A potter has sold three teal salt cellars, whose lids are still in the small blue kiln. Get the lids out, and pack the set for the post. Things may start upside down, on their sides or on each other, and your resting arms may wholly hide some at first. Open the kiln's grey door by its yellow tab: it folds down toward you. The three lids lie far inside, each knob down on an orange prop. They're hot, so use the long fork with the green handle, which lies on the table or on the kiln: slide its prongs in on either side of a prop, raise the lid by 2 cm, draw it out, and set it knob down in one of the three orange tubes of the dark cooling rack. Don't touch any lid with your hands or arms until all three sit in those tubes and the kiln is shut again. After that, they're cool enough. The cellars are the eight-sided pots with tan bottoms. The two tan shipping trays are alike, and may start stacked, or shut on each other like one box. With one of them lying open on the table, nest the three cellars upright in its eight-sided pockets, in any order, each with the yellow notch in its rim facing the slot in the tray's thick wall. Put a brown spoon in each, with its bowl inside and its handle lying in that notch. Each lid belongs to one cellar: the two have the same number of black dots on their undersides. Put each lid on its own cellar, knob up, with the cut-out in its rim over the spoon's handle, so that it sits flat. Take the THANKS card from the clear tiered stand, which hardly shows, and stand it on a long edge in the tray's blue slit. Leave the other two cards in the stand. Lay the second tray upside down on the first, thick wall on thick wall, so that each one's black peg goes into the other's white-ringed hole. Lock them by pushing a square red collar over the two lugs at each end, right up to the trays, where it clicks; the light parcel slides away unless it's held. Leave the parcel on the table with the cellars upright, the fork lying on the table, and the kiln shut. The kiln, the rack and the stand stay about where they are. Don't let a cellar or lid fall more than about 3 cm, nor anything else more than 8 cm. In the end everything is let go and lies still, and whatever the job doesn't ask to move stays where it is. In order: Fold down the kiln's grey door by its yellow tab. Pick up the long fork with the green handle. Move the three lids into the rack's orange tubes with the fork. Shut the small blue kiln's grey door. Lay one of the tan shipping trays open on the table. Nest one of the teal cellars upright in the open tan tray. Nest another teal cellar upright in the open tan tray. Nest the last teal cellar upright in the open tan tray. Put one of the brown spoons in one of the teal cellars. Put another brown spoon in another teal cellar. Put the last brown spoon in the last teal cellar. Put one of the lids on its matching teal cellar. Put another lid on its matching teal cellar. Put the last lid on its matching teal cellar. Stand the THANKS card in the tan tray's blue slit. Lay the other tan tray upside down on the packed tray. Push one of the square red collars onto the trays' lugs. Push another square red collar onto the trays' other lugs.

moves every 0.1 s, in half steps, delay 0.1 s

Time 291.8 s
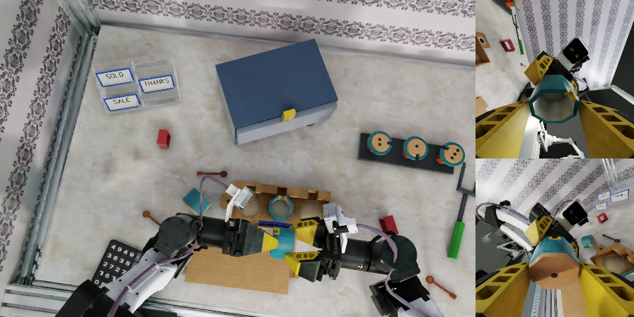C576 R523681254402507517517565574058 L519681254598494481493400493058

L500502500498500501460
L500502500498500501460
L500502500498500501460
hold
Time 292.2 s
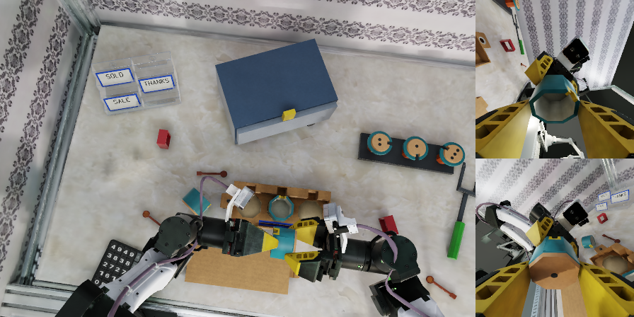C576 R523681254402507517517565574058 L519681254598494481493400493058

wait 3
R500500500500500500521
R500500500500500500521
R500500500500500500518
L500494500
